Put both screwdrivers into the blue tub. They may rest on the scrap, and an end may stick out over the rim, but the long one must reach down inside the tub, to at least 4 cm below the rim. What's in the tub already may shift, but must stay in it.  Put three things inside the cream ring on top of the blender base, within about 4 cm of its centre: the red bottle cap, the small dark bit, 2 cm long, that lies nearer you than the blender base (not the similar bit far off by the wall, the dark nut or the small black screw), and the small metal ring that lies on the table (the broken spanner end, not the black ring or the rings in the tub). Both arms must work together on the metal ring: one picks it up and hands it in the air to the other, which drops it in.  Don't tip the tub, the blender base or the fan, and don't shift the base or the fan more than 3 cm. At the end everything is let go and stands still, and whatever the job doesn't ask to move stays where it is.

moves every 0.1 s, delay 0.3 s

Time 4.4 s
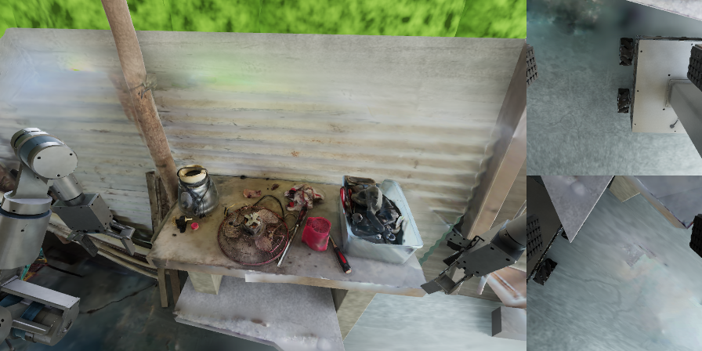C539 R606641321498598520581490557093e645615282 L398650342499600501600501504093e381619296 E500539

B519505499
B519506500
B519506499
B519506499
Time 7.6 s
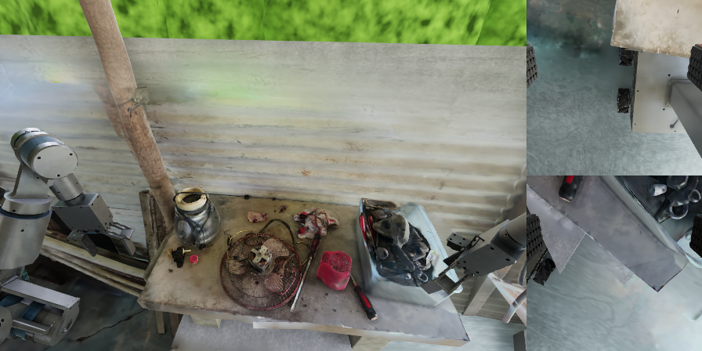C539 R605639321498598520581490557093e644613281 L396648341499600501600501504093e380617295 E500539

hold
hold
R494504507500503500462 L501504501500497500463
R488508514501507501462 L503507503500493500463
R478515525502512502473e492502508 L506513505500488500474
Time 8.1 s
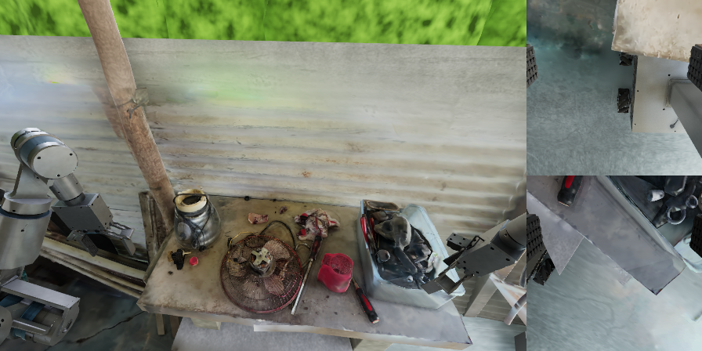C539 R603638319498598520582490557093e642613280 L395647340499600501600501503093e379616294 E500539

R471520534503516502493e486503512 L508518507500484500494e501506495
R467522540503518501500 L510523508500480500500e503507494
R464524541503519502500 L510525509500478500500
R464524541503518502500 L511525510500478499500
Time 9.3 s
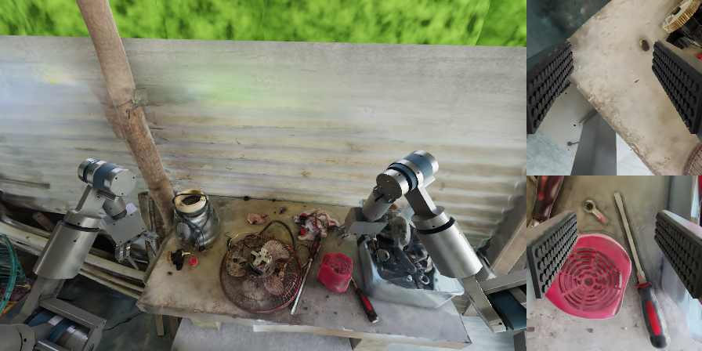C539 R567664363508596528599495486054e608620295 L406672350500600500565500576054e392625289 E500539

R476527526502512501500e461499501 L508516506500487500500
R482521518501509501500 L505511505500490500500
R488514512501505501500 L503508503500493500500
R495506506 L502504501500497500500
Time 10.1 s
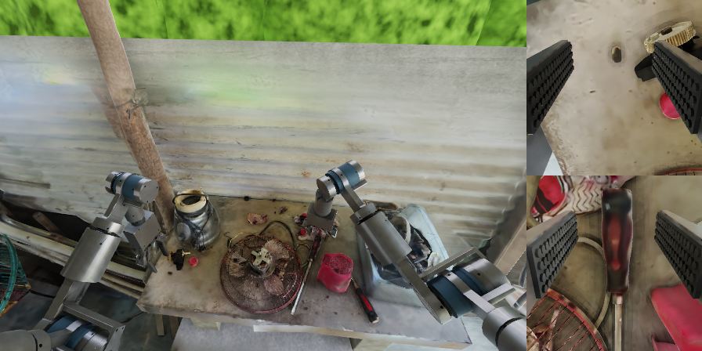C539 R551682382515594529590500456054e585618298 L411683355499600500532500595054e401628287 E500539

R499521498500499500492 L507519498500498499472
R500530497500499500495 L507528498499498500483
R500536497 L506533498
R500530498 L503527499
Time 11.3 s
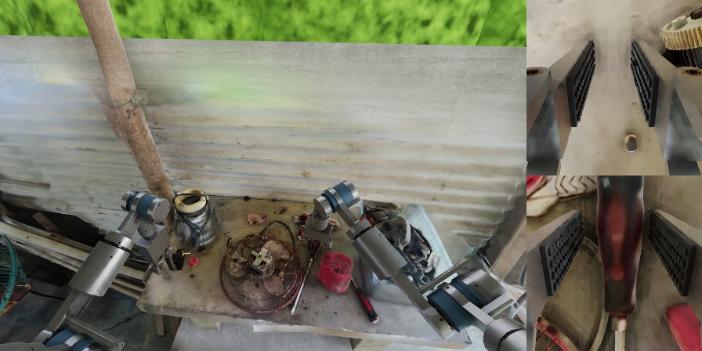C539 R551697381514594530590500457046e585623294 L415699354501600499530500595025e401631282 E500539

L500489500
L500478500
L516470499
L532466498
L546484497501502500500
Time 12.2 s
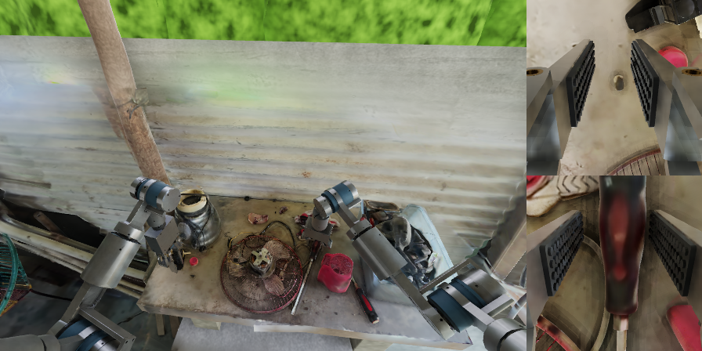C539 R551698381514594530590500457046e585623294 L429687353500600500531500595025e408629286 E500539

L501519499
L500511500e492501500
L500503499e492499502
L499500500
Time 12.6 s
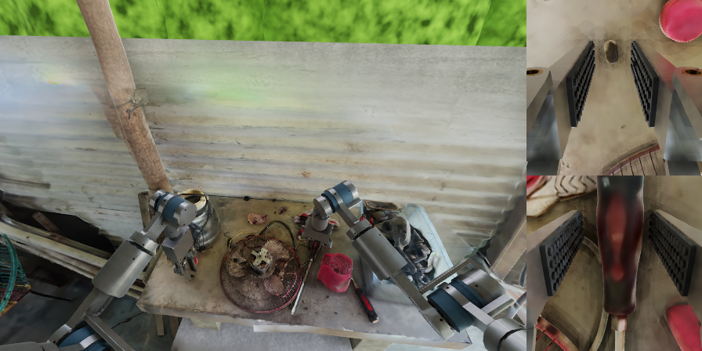C539 R551697381514594530590500457046e585623294 L436698353501600500532499595025e409630284 E500539

hold
hold
hold
L500501500
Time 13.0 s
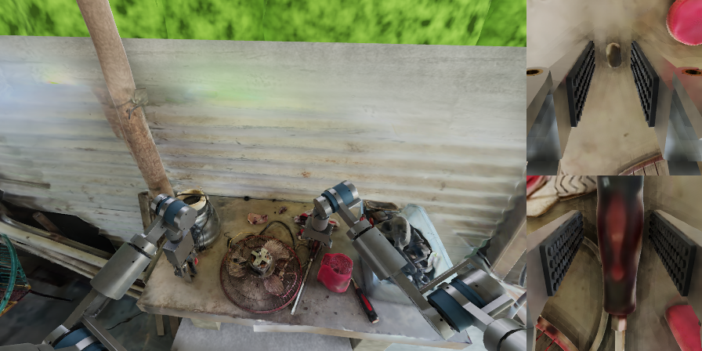C539 R551698381514594530590500457046e585623294 L435700352501600500532500595025e407631283 E500539

L500502500
L500503500
L500503500
L500503500e491498503
L500500500
L500500500
hold
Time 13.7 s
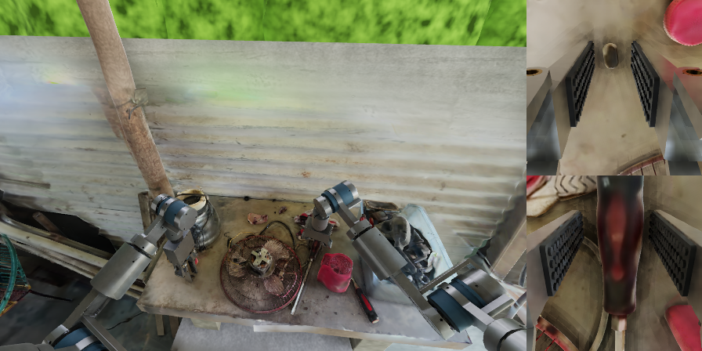C539 R551698381514594530590500457046e585623294 L435700352500600500531500595026e406630284 E500539

hold
R500500500500500500460 L500500500500499500474
R499500500500500500460 L500500500500499500474
R500500500500500500467 L499500501500501500486
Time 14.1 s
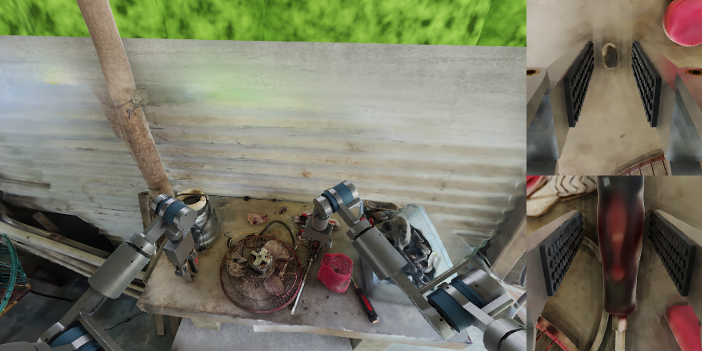C539 R551698381514594530590500457046e585623294 L435700352501600500531499595027e405630284 E500539

R500500500500500500472 L499499499500501500493
R500500500500500500472 L500500499500500500493
R500500500500500500472 L500501500500500500493
L500500500
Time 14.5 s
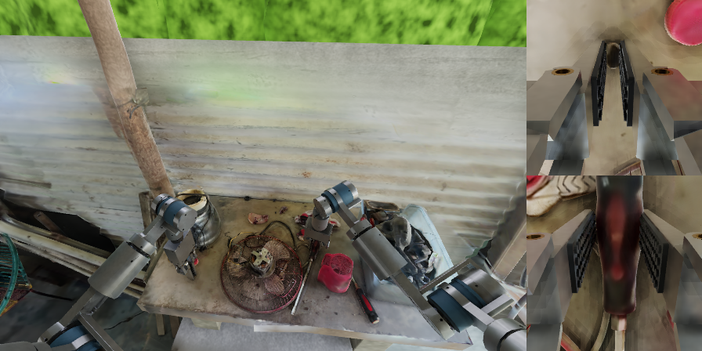C539 R551697381514594530590500457029e585623294 L436700352501600500531499595009e405630284 E500539

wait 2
R501492499 L500492501
R502484499 L500484501
R502471499 L499471506501507503493
R505459500 L499459512503513505493
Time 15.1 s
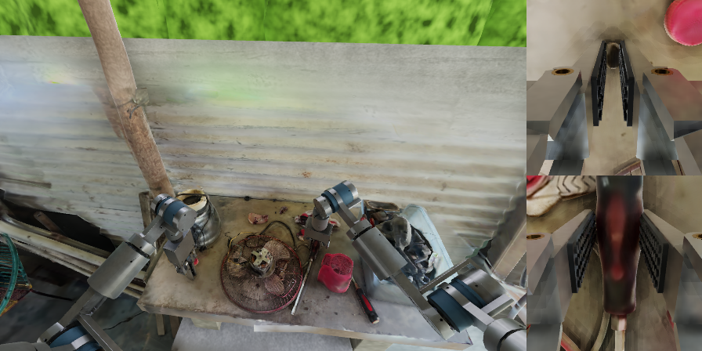C539 R550697381514594530591500458029e586622294 L435699352501600500531500595009e405629285 E500539

R505452501 L498453518504517506493
R506449501 L497452521504520507493e493475529
R505455502 L498457520504518506493e493476526
R504462502e493488509 L497464517504515506493
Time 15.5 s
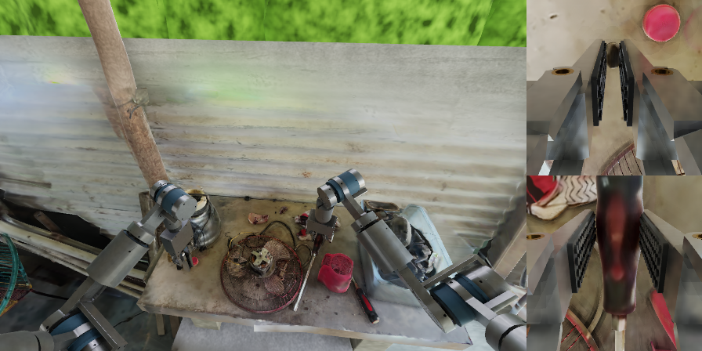C539 R552684380514594530590500457029e587620296 L434686355496600503544499590009e404625290 E500539

R503474501e490493505 L498475512503511504493
R501482501 L499483508502508503493
R501492501 L499492504501503501493
R500497500 L500497502
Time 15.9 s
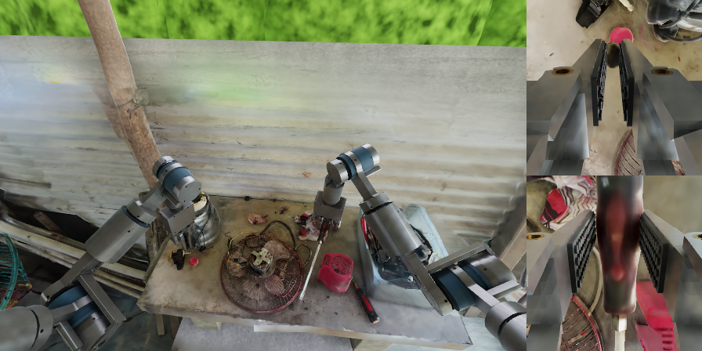C539 R554666380514594530590500457029e586615301 L434668363489599511566500575009e403617300 E500539

hold
hold
hold
R508496502500499499490 L499497502501503501493
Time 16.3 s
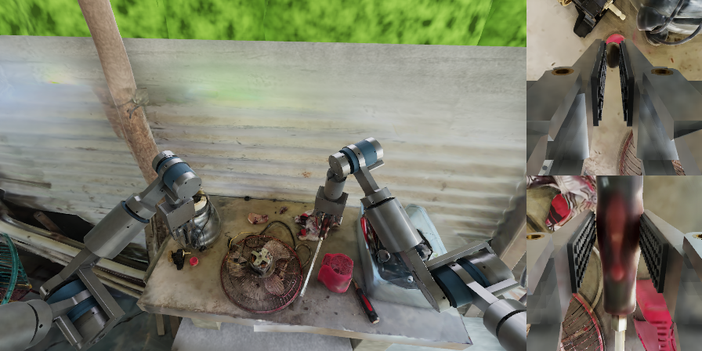C539 R554664381514594530590500457029e586614302 L434666364488599512569500573009e403615302 E500539

R517491504 L499495505502505501493
R532482507500497499490 L497489511503508502493
R542476509500495499490 L496485514504511502493
R550472511500496499490e524492505 L496480519506514502493
R551471511500496498490e522491505 L495478521507517503493
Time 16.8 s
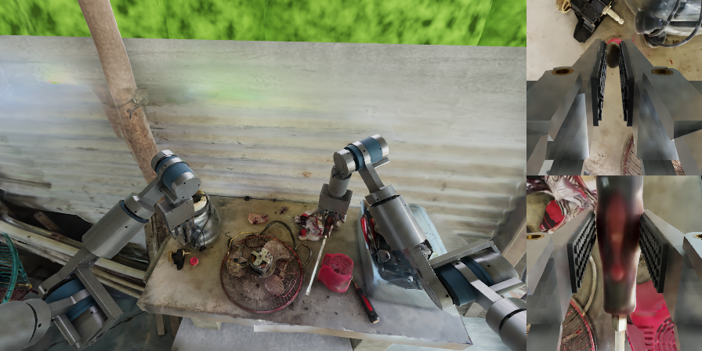C539 R559661382515594530591499459029e588613303 L433665365487598514572500569009e401614302 E500539

R553473511500496498490 L494477523508518503493
R554475511500495498490 L493477523508518503493
R556482511501495498490 L494477522507517503493
R558487512501495499490 L494478523507517503493
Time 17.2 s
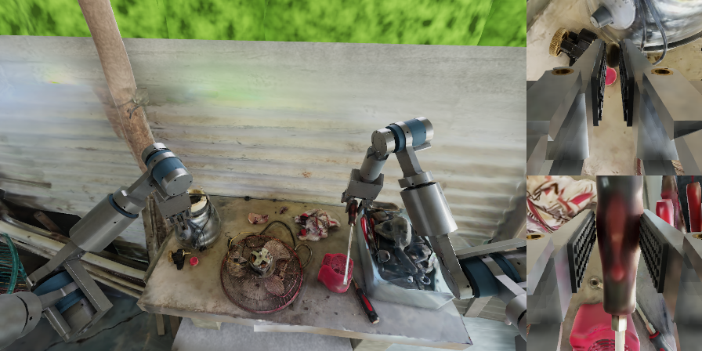C539 R582648387515594531595496468029e601609305 L431655375489595528588497547009e395610305 E500539

R558493511500495498490e524495496 L494480522507517503493
R559496512500495498490e522495496 L494480522508518503493
R558501511500495498490 L494486521507516502493
R558503511500495498490 L495492521506514502493
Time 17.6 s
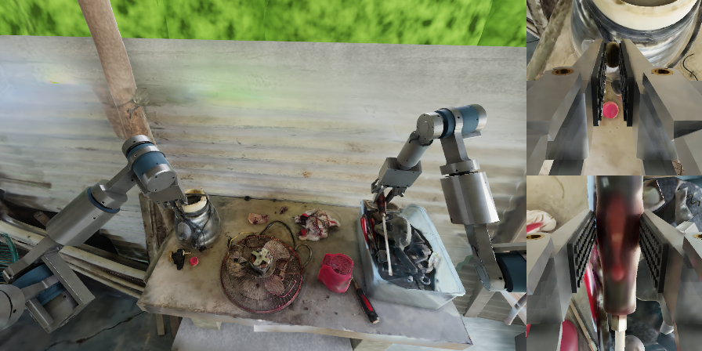C539 R607641391515593532597493477029e614605305 L429646384494591540598497521009e386606306 E500539

R557513511500496499490 L496501519504510502493
R553522510500496499490 L498509516502505501493
R542527508500496499490e510506490 L499510510
R533528506500497499490e504508491 L500508506
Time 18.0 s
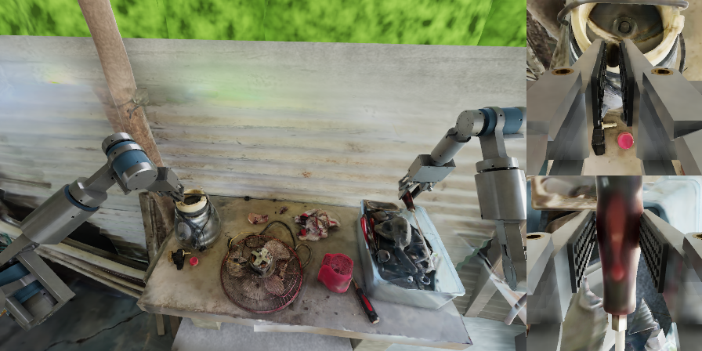C539 R628643396515593533598490484029e623603303 L427642392500587549600499501009e379603305 E500539

R522523504 L500504503
R514516502500499499490
R507507501
R503502500
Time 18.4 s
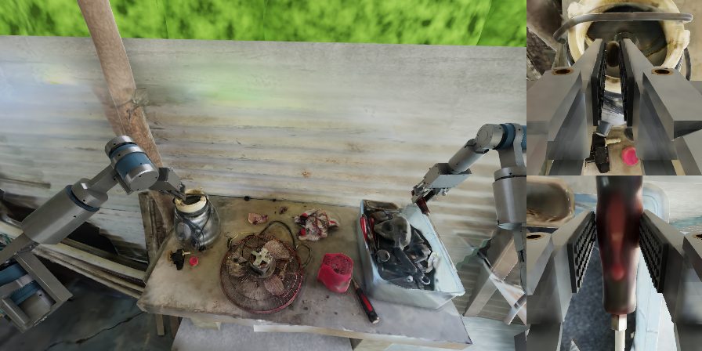C539 R644653399514593534599489489029e628604300 L427645397501587550600500498009e377604305 E500539

hold
hold
hold
hold
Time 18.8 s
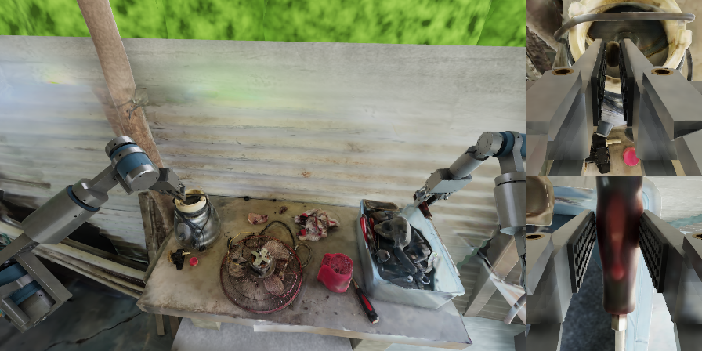C539 R647657399515593534599488490029e629605298 L426645397501587550600500498009e378604304 E500539

R501510499 L503506503
R501519499500500501490 L506512506500498500493
R501526499 L505517508
R501529500 L504520510501499500493
R500527499 L502519510
R500524499 L501517509
R500519500 L500513507
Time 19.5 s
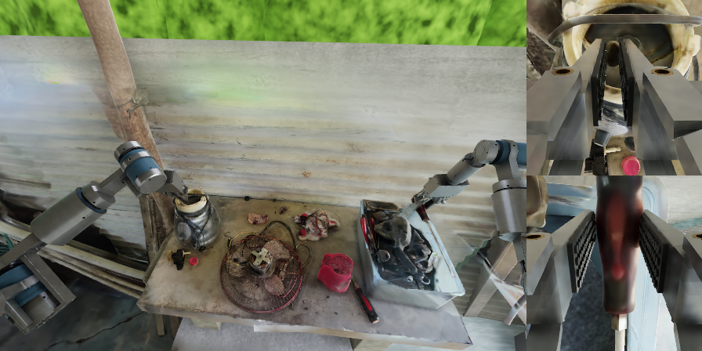C539 R648664400514593535599489490029e629607297 L427650400499586550600501500009e379605304 E500539

R500516500 L500511506
R499509500 L500506503
R499503500e496504499 L500502501
hold
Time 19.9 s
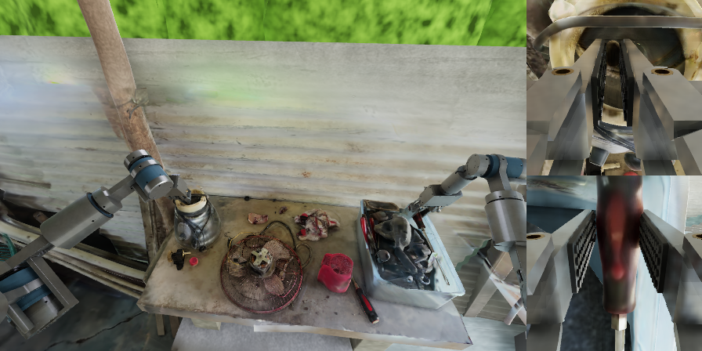C539 R649674399514593534599489490029e628610294 L427657404499586551600500501009e380606304 E500539

hold
hold
hold
R500500500501500500514 L501500500500500500517
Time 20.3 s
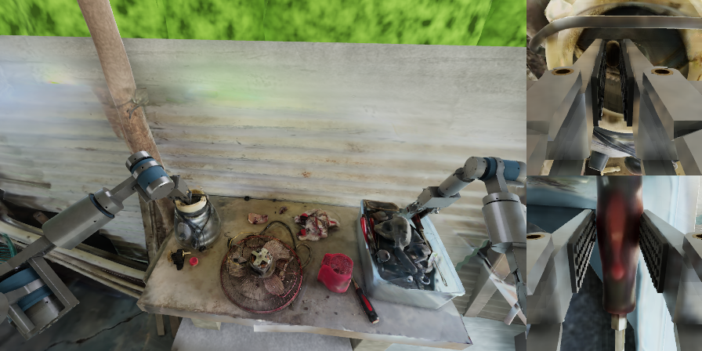C539 R648675400514593534599489490029e627611294 L427658404499586551600500501009e380607304 E500539

R500500500501500500508 L501500500500500500517
R501500499500500500507 L500500500500500500514
hold
hold
hold
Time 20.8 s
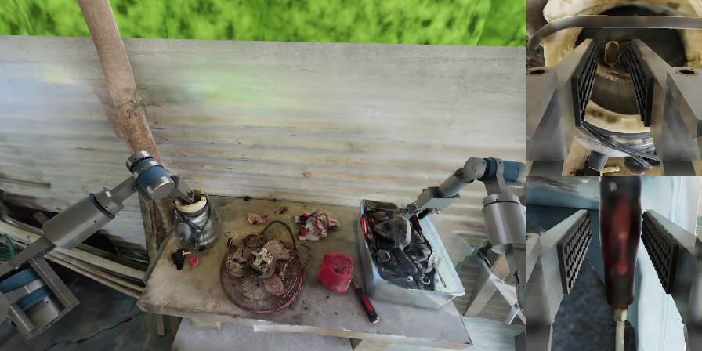C539 R648675400514593535599489490036e627612294 L427658404499586551600500501023e380607304 E500539

hold
R500489500 L500496497
R500478500 L500492495
R497462496 L500485491499499500500
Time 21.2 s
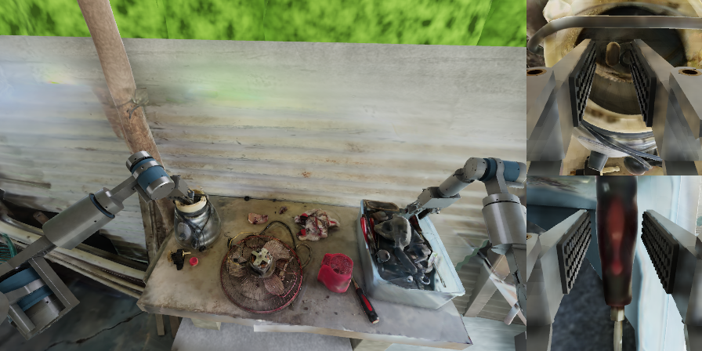C539 R648675400514593535599489490036e627611294 L427658404499586551600500501023e380607304 E500539

R494447493 L501479487
R485446483499498500500 L502475479498500499500
R475451473498497500500 L502475473496500499500
R467465464497496500500 L504489468492500500500
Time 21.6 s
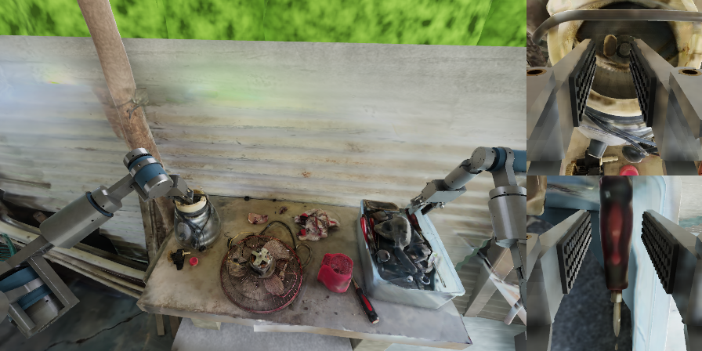C539 R646661398513593535599489491036e628609295 L428652400499587550600501501023e380606304 E500539

R462477459497495500500 L504504464488500500500
R458489455496495500500 L503518467488500500500
R457497453496494500500e487518492 L504527472490500500500
R456501453496494500500e484519492 L503533476492500500500
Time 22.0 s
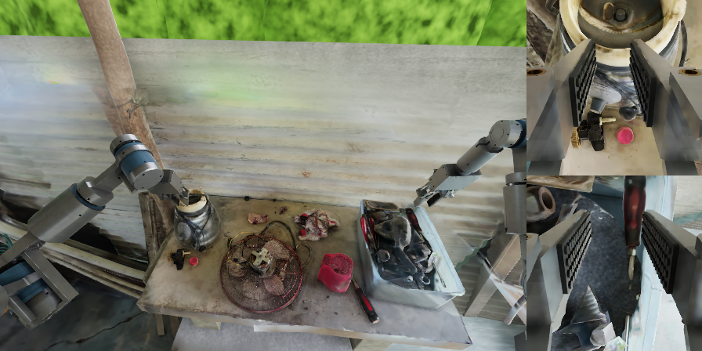C539 R634643384512594533599489496036e628608296 L429647386499592539600500501023e380604305 E500539

R457502453496495499500 L503536479492500500500
R457506453496495499500 L503537480493500500500
R457510453496494500500 L503536481493500500500
R459517456496494500500 L502533484494500500500
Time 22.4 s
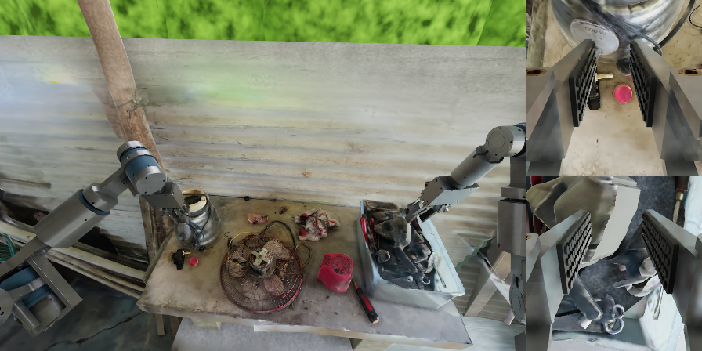C539 R615642364510595528599488504036e623615292 L430660376499596527600500501023e382608303 E500539

R459524456496495500500 L502530485495500500500
R460528457497495500500 L502525487495500500500
R461530457497495500500e489521476 L502521489496500500500
R465528461496495500500e493517479 L502515492
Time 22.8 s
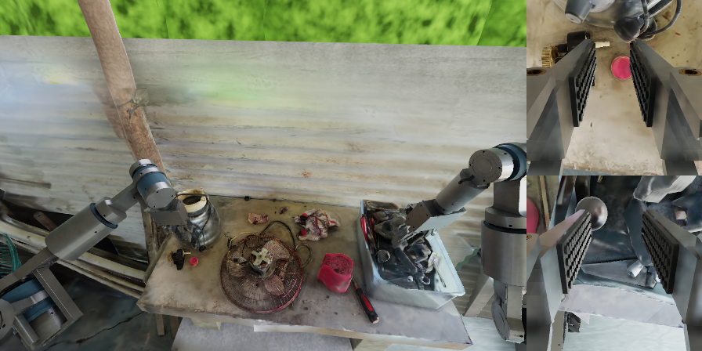C539 R597649345508597524599489512036e616623287 L431674369499598518600500502023e383612300 E500539

R470525466497495499500 L501511495498500500500
R479520477498497500500 L500505498
R487516486
R495508494
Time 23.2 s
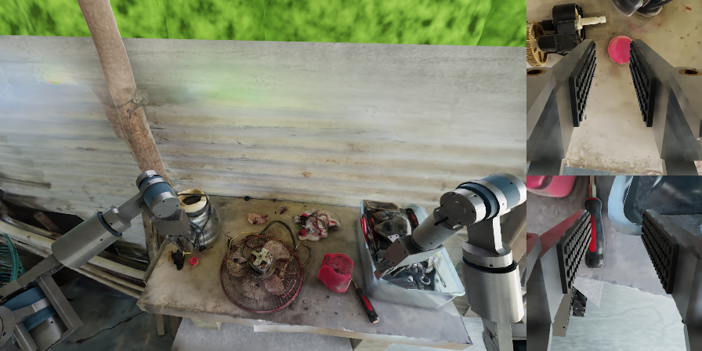C539 R584660331507598520598489519036e612630279 L431680366499599514600501502023e383615298 E500539

R499502498
hold
hold
R501509500500500500508 L502507500500501500521
